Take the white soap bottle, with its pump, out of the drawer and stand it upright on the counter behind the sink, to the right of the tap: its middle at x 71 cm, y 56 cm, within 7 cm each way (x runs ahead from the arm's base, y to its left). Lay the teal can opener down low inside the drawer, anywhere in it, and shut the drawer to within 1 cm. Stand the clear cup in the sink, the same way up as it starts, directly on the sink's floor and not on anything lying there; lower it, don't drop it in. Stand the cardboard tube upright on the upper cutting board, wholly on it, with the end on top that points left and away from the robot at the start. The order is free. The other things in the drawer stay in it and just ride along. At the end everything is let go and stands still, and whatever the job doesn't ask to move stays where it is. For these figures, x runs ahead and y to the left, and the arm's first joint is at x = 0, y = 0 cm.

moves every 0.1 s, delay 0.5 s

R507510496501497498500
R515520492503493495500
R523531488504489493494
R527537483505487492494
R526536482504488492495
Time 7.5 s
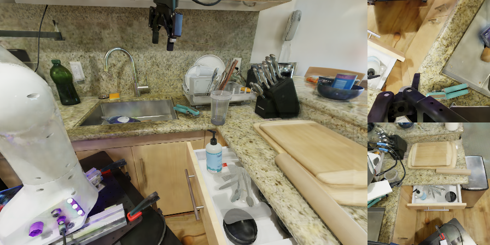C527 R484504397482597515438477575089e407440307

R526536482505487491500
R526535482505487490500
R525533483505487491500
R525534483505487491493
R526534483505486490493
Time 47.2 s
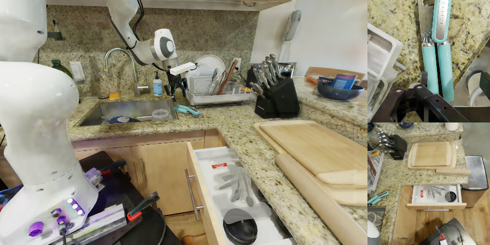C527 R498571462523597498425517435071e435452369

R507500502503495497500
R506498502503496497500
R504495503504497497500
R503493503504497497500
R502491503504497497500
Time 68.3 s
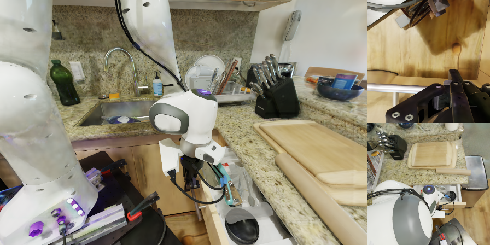C527 R508614345490600499479499598000e458451350

R560507507502499485500
R559506506502499486500
R560506507502500485500
R559506507502500486500
R556507507502500487500
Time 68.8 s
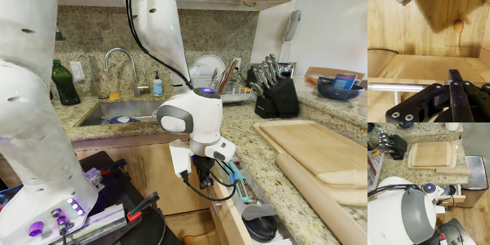C527 R523614347506600502480500598000e463453348

R546507505502500490500
R540507504502500492500
R535506504501500494500
R531506504501500495500
R526506505500500496500
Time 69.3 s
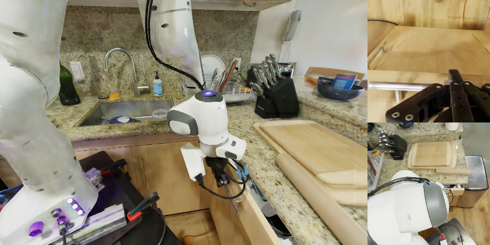C527 R539614350523597505479500598000e472458343

R523506505500500497500
R522506505
R521505505
R521505504
R520505504
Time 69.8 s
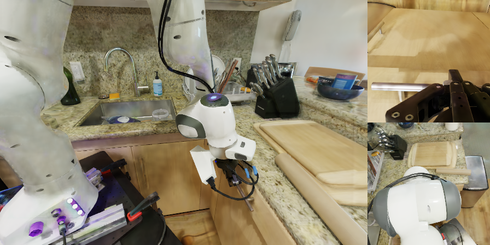C527 R549615351529595506480500598000e477462337

R518505504
R517505504
R515505504
R513505504
R511505504
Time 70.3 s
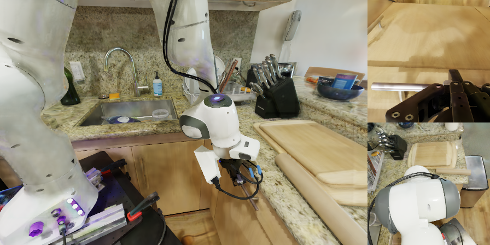C527 R552615351531595506480500598000e479463338

R510505503
R510505503
R509505503
R506504503
R506502503
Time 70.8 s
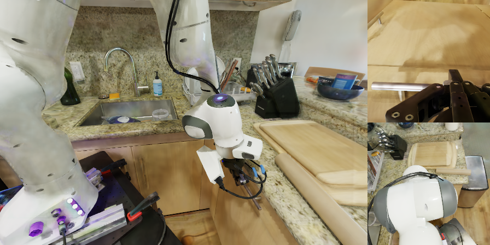C527 R554615352531595506480500598000e479464339

R505500503
R504498503
R504497502
R504496502
R504496502
